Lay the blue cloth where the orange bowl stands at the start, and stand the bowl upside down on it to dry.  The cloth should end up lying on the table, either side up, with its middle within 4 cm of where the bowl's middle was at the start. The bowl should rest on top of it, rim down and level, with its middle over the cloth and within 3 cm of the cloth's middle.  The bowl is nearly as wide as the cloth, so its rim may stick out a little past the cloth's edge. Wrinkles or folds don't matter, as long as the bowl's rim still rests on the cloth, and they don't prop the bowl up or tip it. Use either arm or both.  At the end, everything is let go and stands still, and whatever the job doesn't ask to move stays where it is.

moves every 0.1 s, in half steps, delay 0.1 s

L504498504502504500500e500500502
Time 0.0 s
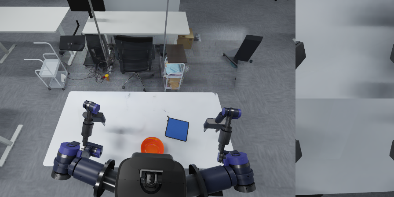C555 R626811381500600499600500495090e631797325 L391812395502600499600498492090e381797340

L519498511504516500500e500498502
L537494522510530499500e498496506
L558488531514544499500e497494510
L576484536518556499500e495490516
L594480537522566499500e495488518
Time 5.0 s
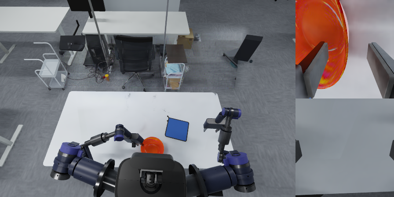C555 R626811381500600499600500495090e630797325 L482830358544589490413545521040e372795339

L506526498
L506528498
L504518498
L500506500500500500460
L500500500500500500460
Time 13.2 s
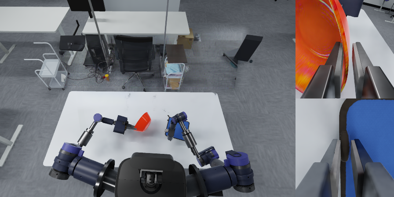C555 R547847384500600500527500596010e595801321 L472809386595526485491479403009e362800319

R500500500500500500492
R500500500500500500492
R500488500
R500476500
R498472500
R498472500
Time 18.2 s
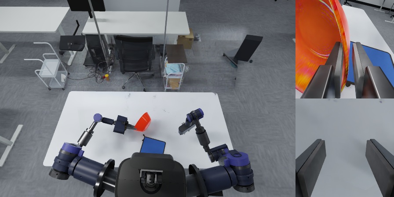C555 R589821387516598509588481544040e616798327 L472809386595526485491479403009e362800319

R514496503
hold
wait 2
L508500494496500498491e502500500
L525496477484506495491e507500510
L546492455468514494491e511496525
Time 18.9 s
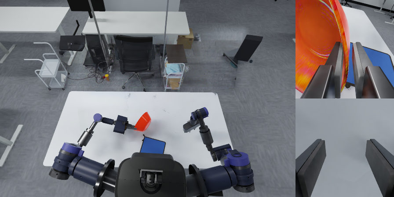C555 R591821387518598509588480543040e620798328 L474809385596523483489474404009e363799321

L563488439456518494491e514494537
L568486426448522495491e516490543
L568484420438524497491e521488549
L562484425432526502491e525486553
L554486431430526508491e527484555
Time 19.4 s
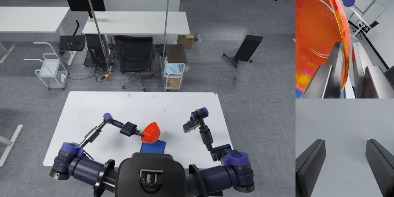C555 R591821387518598509588480543040e620798328 L491805365590503456471429436009e367797332

L547488443431522512491e525482553
L540492458435520516491e525480551
L531498472439518517491e525480549
L525500485447514517491e522482541
L520504493459510516491e520484533
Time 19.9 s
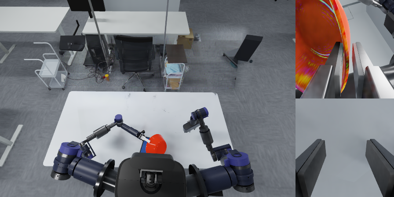C555 R591821387518598509588480543040e620798328 L501804354582485445475404490009e373793343

L514504499471508512491e513488525
L506502502482504507491e509492516
L502500502494502502491e500498504
hold
hold
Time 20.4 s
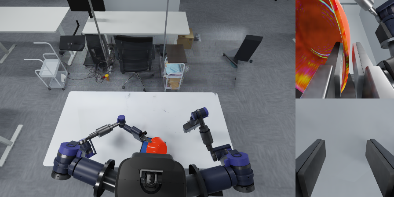C555 R591821387518598509588480543040e620798328 L504804354580480444483402510009e376790348

hold
hold
L498512500500500502505
L494524502
L494528502
L496526502
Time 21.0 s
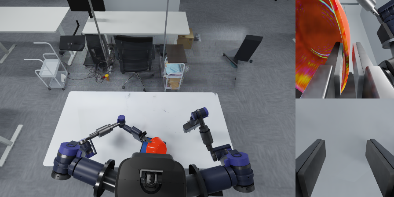C555 R591821387518598509588480543040e620798328 L503808355581481444484402510009e377790349

L498516502
L494512504502500504514
L488516509507500510505
L485520511509500512500
L485522511509500512504
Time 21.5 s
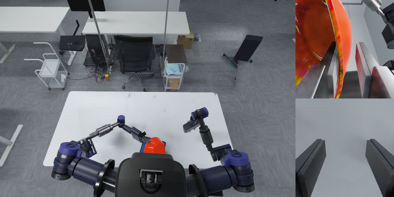C555 R591821387518598509588480543040e620798328 L501812356581486443488401507015e377790349

L487524511509500514509
L486522509509500512505
L490514507504500506500
L490516507504500508505
L486520509507500510505
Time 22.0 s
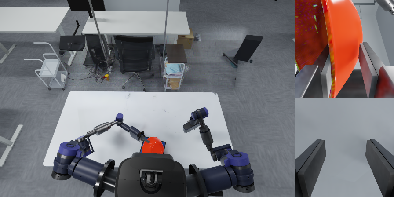C555 R591821387518598509588480543040e620798328 L498817358582497443497400501025e372787352

L486518509506500508500
L488518509506500508506
L487522511507500510506
L488518509504500508500
L488518509504500508505
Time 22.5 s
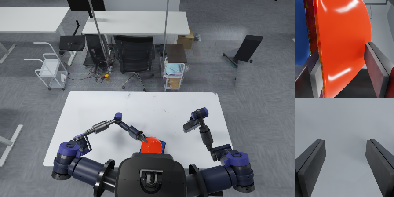C555 R591821387518598509588480543040e620798328 L495822360582507443505400495035e369785354

L486522509507500510505
L488518507506500508500
L488520507506500508505
L488526509507500510505
L492520506504500508500
